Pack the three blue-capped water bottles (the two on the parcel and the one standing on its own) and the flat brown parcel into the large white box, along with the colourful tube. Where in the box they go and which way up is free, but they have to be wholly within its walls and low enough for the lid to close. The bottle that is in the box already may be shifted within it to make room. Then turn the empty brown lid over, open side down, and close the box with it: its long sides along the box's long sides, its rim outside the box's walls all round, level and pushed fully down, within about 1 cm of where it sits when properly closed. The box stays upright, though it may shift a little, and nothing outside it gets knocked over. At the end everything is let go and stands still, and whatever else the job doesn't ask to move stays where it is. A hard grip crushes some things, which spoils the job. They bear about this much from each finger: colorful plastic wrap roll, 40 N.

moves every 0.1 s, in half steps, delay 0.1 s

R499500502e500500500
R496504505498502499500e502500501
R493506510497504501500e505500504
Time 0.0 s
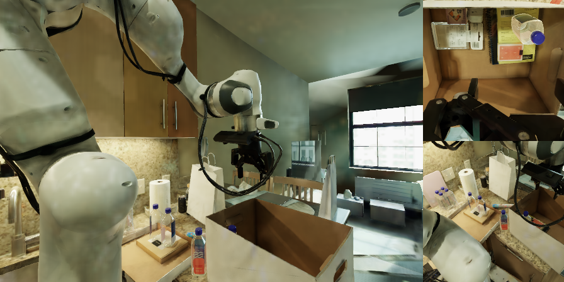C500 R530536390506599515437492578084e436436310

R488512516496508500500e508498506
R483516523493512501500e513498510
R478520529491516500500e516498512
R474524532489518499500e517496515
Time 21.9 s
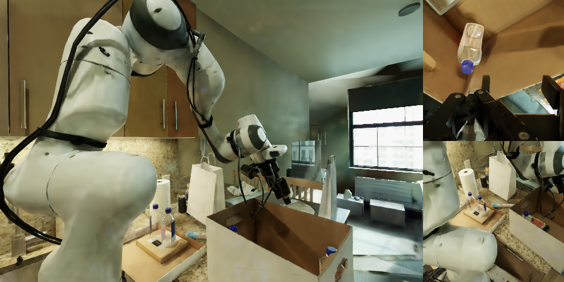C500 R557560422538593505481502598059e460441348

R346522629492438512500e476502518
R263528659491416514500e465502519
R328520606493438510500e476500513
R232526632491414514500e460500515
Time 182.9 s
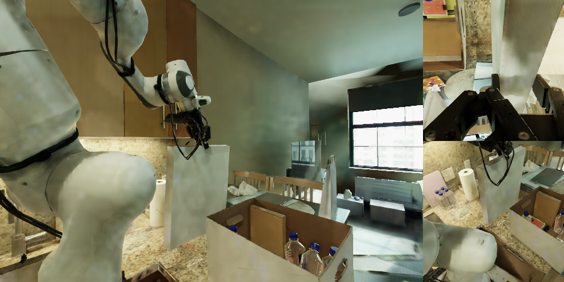C500 R487501439526589537432490572040e437438300

R466370579478510481490
R471368581475510477490
R476366586472510474490
R485368590468512470490
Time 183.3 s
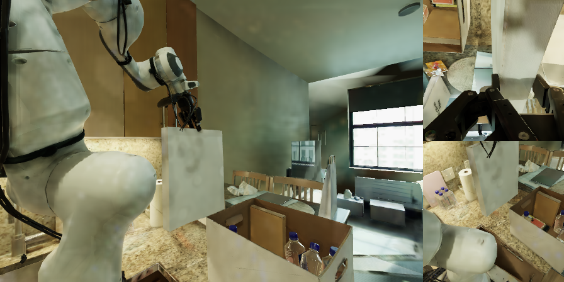C500 R480482448535590527431505572040e438436313

R493370596465512466490
R507392594461514464490
R520410591461514464490
R535450576461514464490
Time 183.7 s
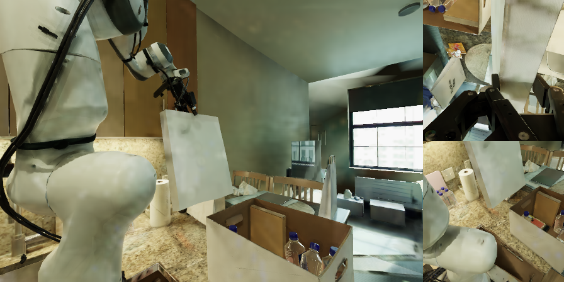C500 R477466458551586510435530569040e440437334

R546478563461512464490
R558514542461510464490
R564538523461508464490
R550530510473508472490
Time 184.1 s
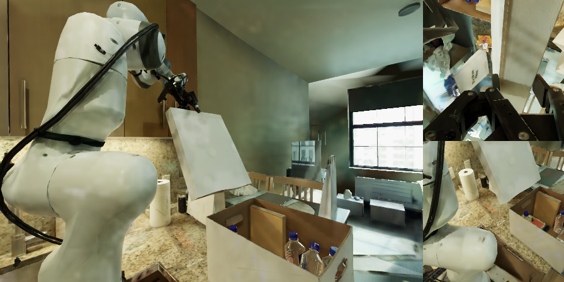C500 R483469466564576492444554562040e443441354

R549534498475506473490
R552534489475504473490
R551532484475504473490
R554546479474504470490
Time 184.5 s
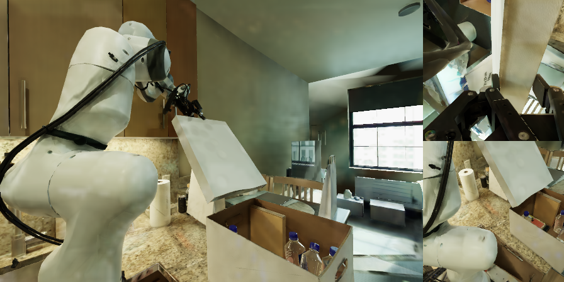C500 R489477467571568482450567555040e444445361

R556556475472502470490
R555562472471502467490
R554566470470500469490
R552566469472500470490
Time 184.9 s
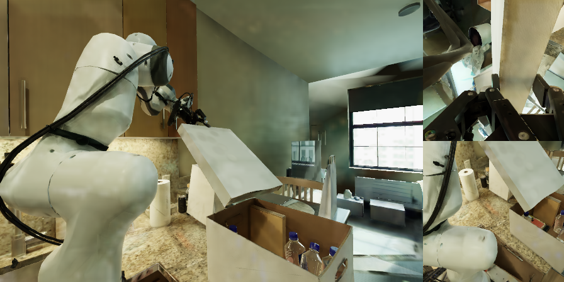C500 R496489465577557473457579544040e445447365

R550566468474500470490
R540542475483500475490
R538542476485500475490
R536546475487498476490
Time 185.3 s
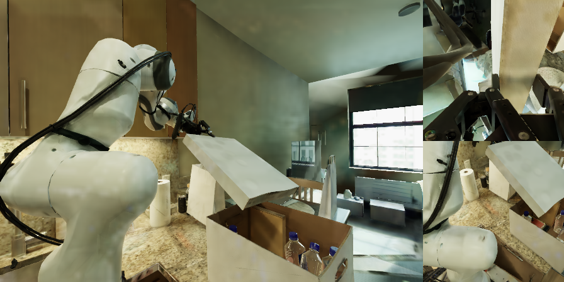C500 R501500462581548466463587534040e446449367

R539556472485498475490
R532544478490498480490
R533550480490496480490
R534554483490496480490
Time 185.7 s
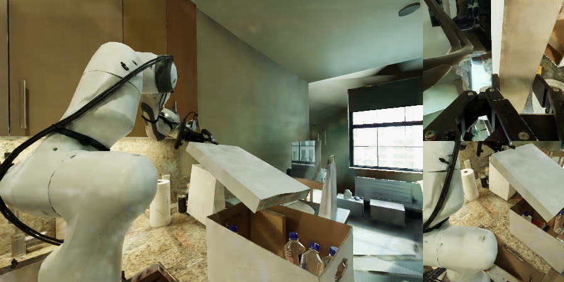C500 R505511457584539461468592524040e447451370

R538562480488494479490
R531548486491494481490
R534552485491494481490
R534554485491494481490
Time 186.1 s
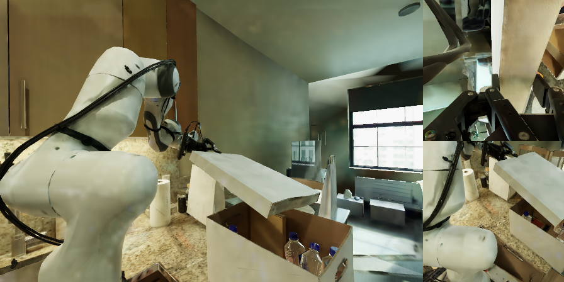C500 R509521454586532459472595515040e448453373

R537562482488494479490
R530548487491494481490
R530552487491494482490
R530556487491492482490
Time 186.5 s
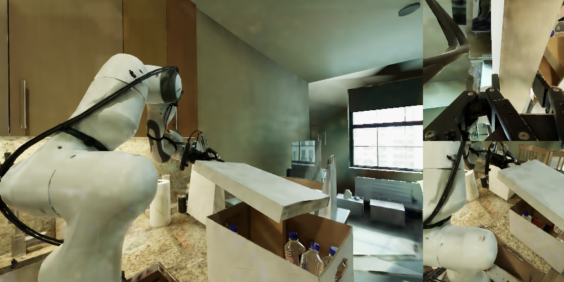C500 R513532451587524457477597507040e449457377

R535562485489492482490
R529548489492492483490
R528546491492492483490
R525540494492492483490
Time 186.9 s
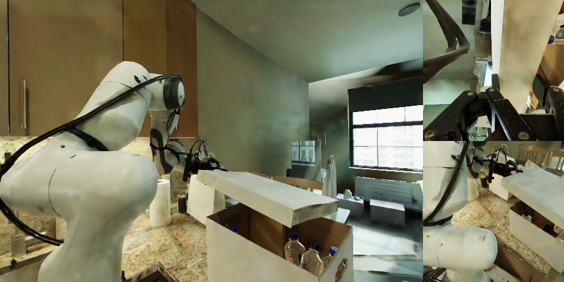C500 R516542448588517456480598499040e450461382

R525536494494492484490
R522532495496492485490
R520526496498492486490
R515514500500492487490
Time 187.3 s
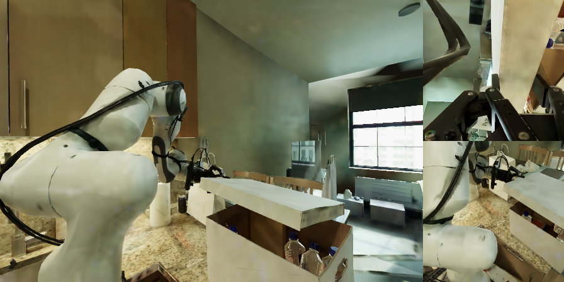C500 R519550446589512456483598493040e451465385

R514506502501492487490
R513502501501494487490
R513502501501494487490
R513502501501494487490
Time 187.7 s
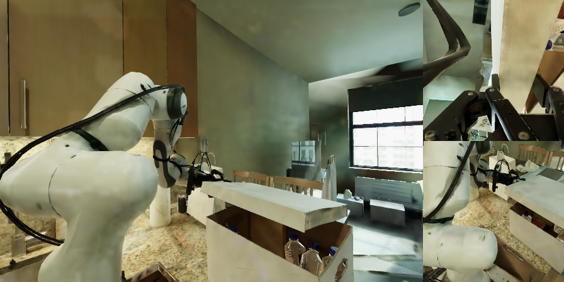C500 R520553445589510456484598490040e452467387

R512504503501494487490
R512502503501494487490
R509496504503494488490
R508490506505494489490
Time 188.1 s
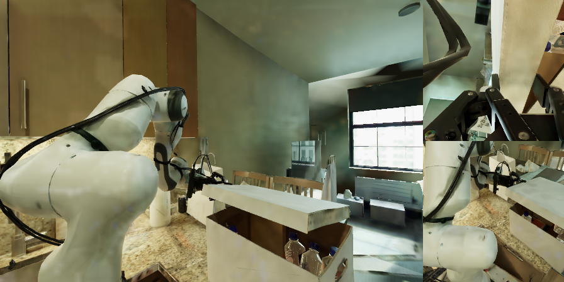C500 R521556444589508456485598488040e452469388

R507486508505494489490
R507484510505494489490
R505484509505494489490
R505484509507494490490
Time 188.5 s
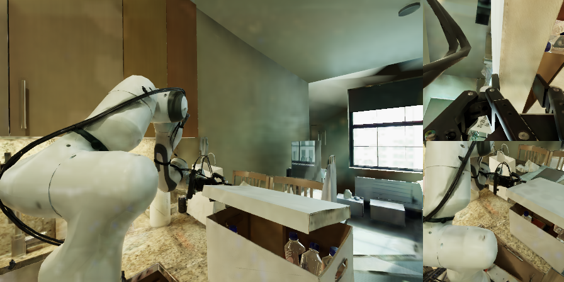C500 R521556444590507456486598488040e452469388

R504486506504494491490
R502490501503496495490
R500492496
R499494493
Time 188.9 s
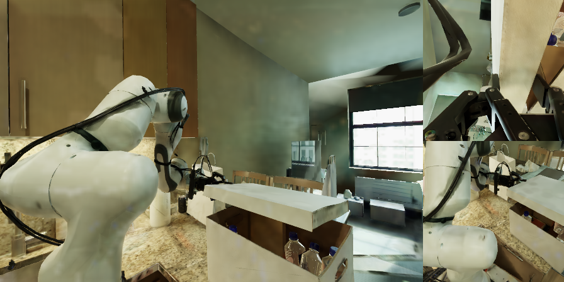C500 R522554446591505459490599490040e452469388

R498494495
R500494496
R499494497
R499494497
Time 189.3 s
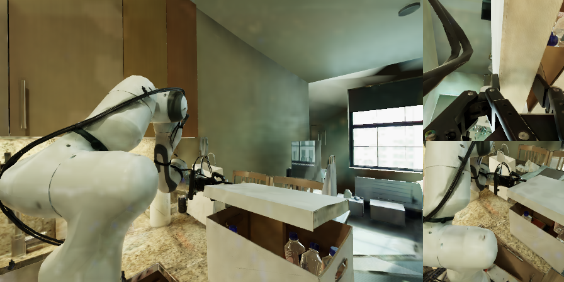C500 R522554446591504459491599490040e451469388

R499496497
hold
hold
hold
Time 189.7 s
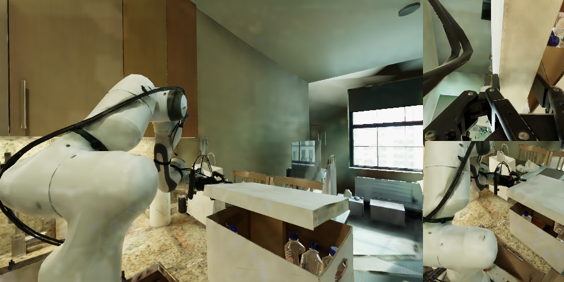C500 R522553445591504459491599490040e451469387

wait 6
R500524500
R499546497498498499490
R497560497
R497572497497498497490
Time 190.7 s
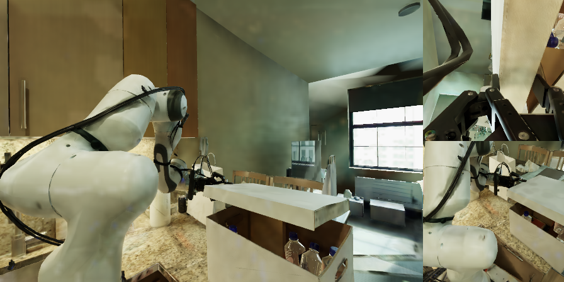C500 R522556444591504459491599489040e451470388

R498566499
R499558502
R496542500502498496490
R490530498
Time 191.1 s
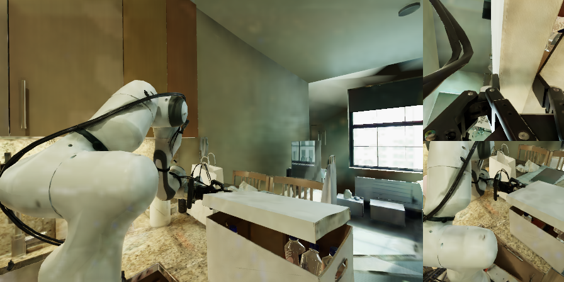C500 R520564442592503460491599487040e451473391

R482520492
R475514482
R480510482
R485508484
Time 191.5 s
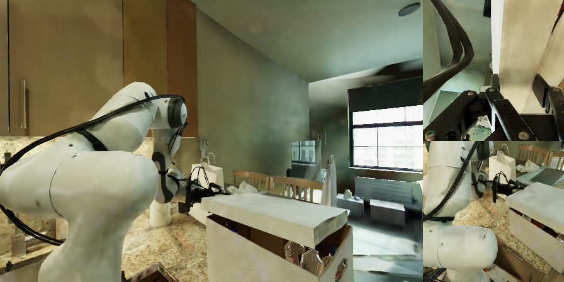C500 R518566442592502462493599487040e450474391

R492516488504502495490
R492526488506502492490
R492528488507502490490
R494532489505502489490
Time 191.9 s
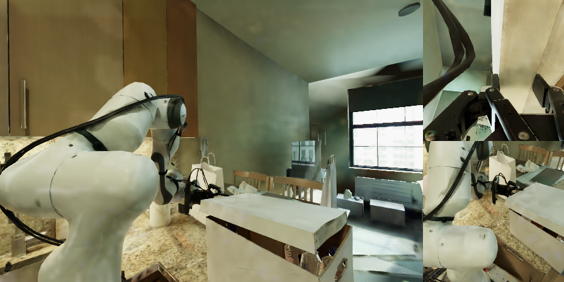C500 R517567441592501462495599490040e450475392

R495534491505502489490
R496534494503504488490
R496534494503504488490
R497532497503504488490
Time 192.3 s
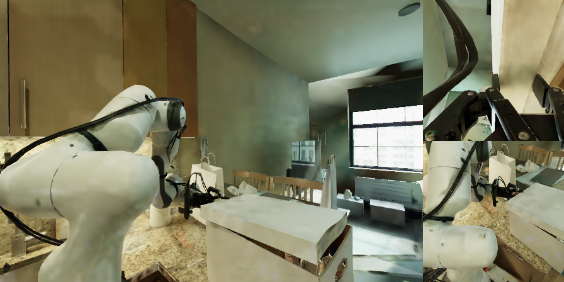C500 R518570440593499463498600493040e449477393

R496532498503504488490
R496530500503506488490
R497526501502506490490
R497520503502506492490
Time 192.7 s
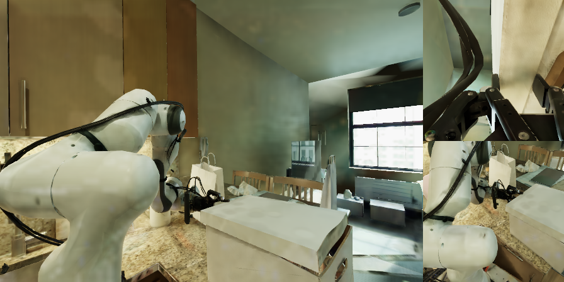C500 R518573440593496463502600494040e449480395

R497516501503504495490
R497512501502504496490
R497510501
R497510501
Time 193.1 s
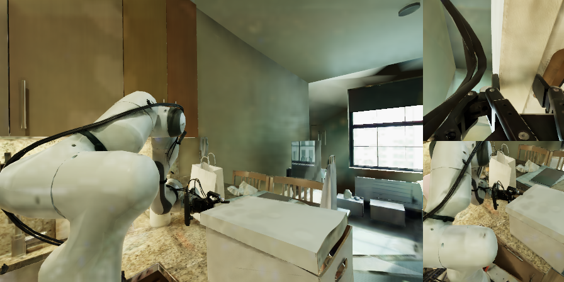C500 R517574440593495463503600495040e449482396

R497508501
R497508501
R497504501
hold
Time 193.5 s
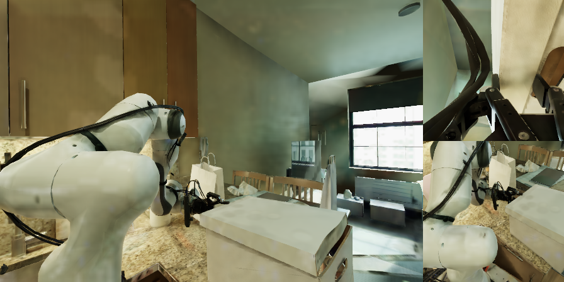C500 R517575440592494462504600495040e448483396

hold
hold
hold
hold
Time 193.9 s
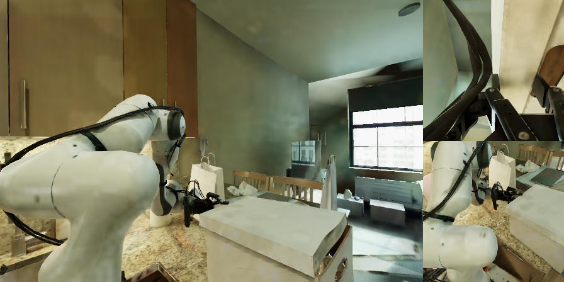C500 R517575440592494461505600495040e448484397

hold
R501500498500500500518
R501500498500500500518
R501500498500500500518
R501500498500500500512
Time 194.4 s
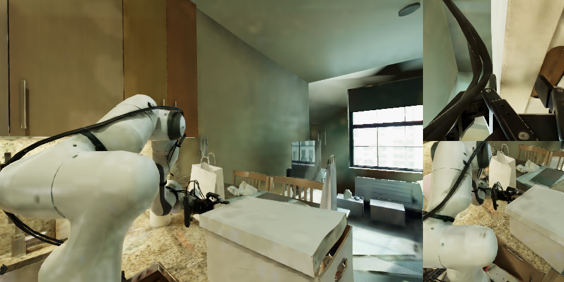C500 R517575440592494460505600495055e448484397

hold
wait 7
R492500512
R484500521
R479500526
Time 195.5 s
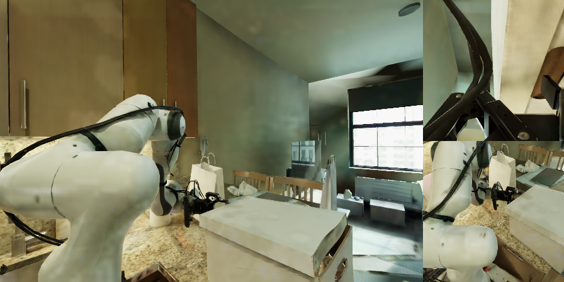C500 R517575440592494461505600495058e448484397

R478502529
R481498527
R483496523
R488486516
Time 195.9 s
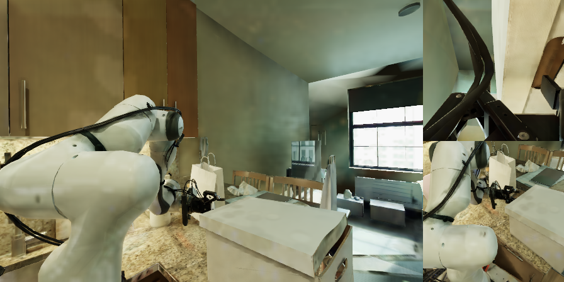C500 R514574444592494462505600497058e446484397

R492476512495504502500
R496472509495504502500
R497466505
R500464500
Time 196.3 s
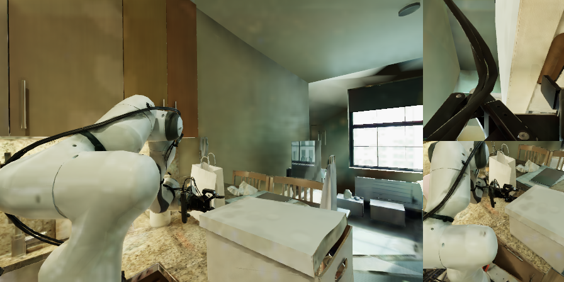C500 R513571445592493461506600496058e446484397

R502464496
R509472486
R515480476
R521488468
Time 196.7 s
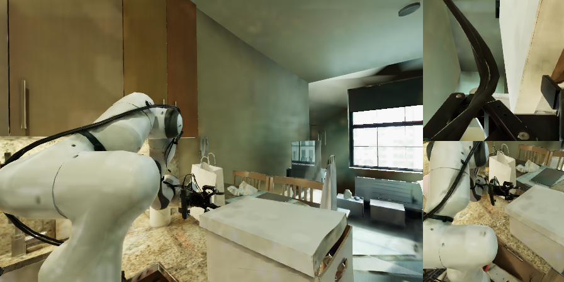C500 R514567445592493461506600497058e446482396

R522494466
R521498468
R518498475499498506500
R516500479501498507500
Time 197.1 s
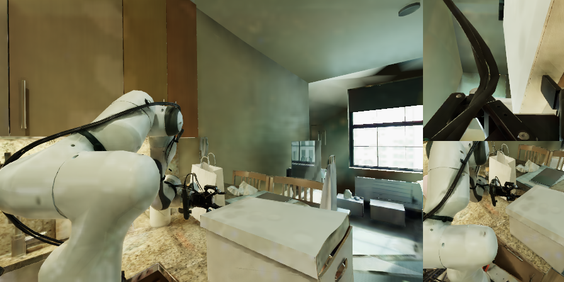C500 R516566441591491460507600494058e446480395

R518502480501498507500
R520502481504498506500
R521504479504498506500
R518504484504496506500
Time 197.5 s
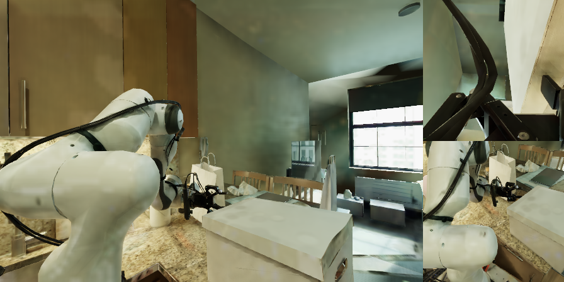C500 R517566439591491459507600494058e447479394

R514504489504496506500
R510504492504496506500
R510504492502496505500
R511504494502498505500
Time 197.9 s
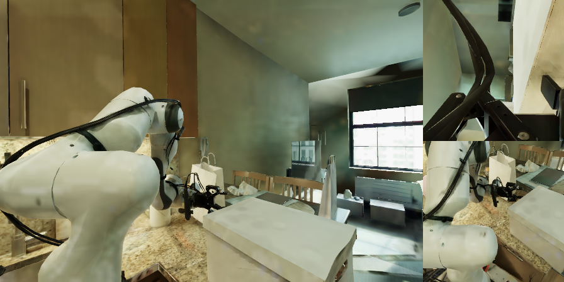C500 R518566439591492460506600494058e447478394

R511504494
R511504494
R510504493
R508502493
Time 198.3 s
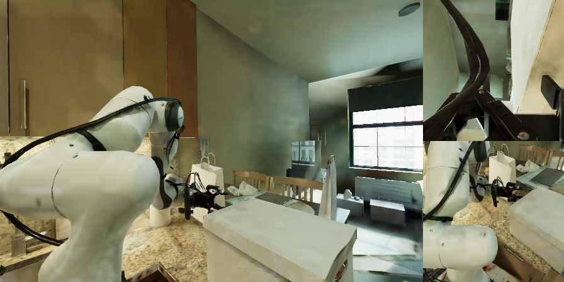C500 R518566439592494460505600495058e447477393

R508502493
R507502494
R505502494
R504502495
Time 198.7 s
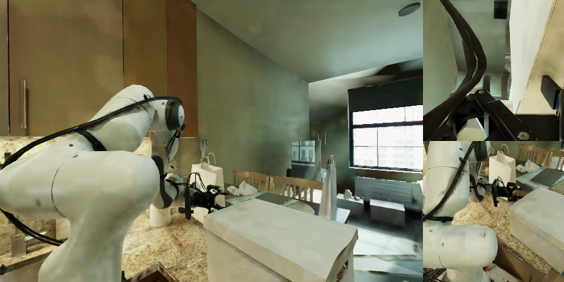C500 R519566438592495461504600495058e448476393

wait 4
R484498510
R470494521
R457486526
R445478529
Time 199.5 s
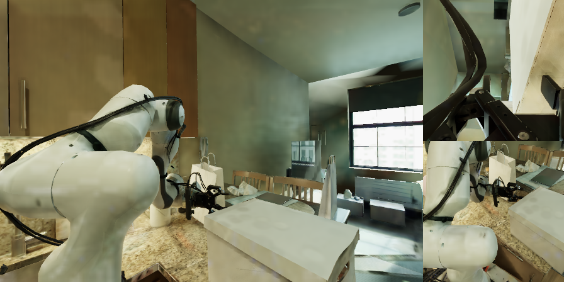C500 R519566438592495461504600495058e448476393

R439472531
R439470531
R447472528
R442470530
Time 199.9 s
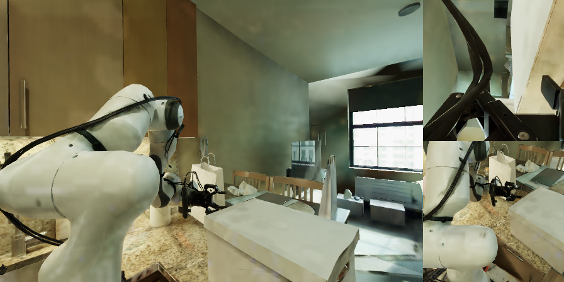C500 R514564439592495461504600496058e447475392

R436466530
R443470529
R450474527
R462480524
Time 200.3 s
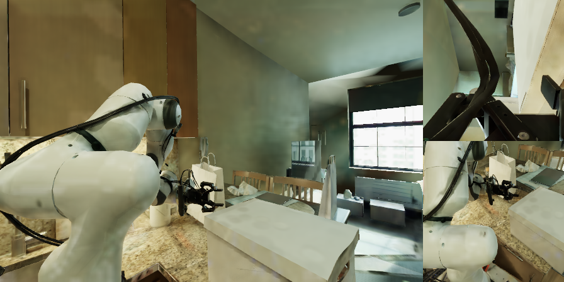C500 R510562441592494462505600496058e445475392

R468484521
R471486520
R471486520
R473488521
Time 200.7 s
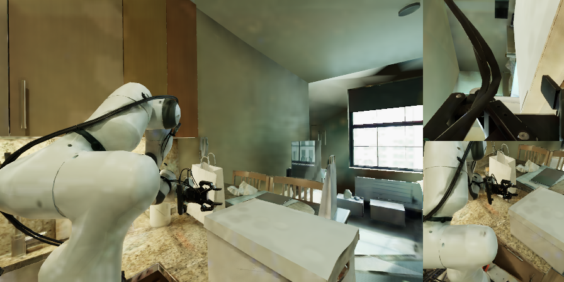C500 R509561441592495461504600496058e444474392

R479494517
R491500509
R501506503
R507508499
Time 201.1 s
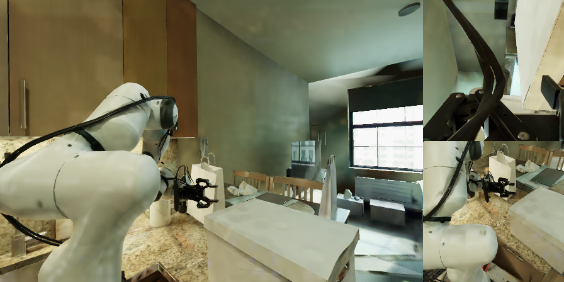C500 R505559443592495461503600495058e443475392

R507506499
R504504500
hold
hold
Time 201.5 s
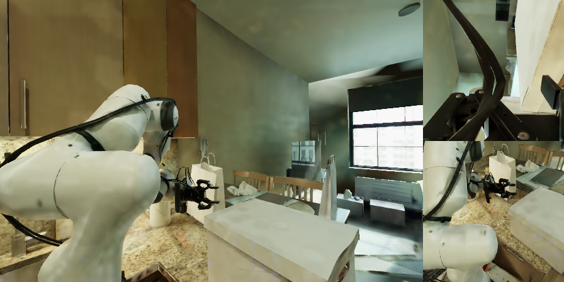C500 R507561443591494460504600494058e443476393

hold
hold
hold
hold
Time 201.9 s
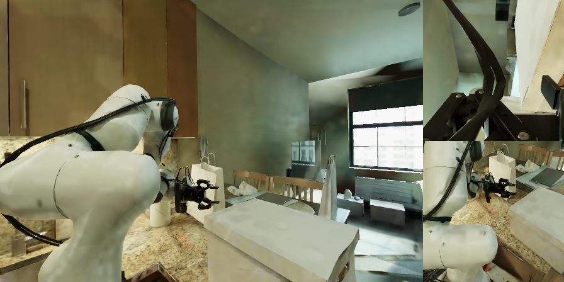C500 R506560443591494460504600495058e443476393

hold
hold
hold
hold
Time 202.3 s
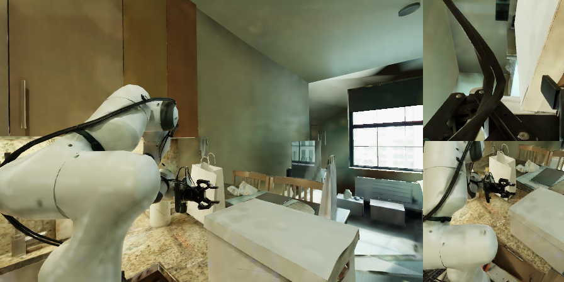C500 R506560443591494460504600495058e443476393

hold
hold
hold
hold
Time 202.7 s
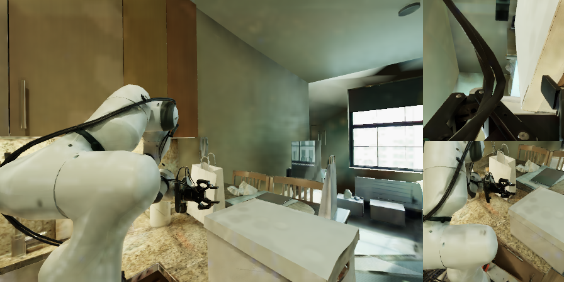C500 R506560443591494460504600495058e443476393

done
